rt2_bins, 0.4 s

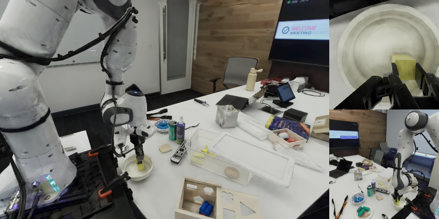R 326 61 68, -4 0 -100, 22 98 -1, 29. Camera 124 -517 628, 47 77 -43, 85 -52 -1

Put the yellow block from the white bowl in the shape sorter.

0 127 127 143 128 128 126 255
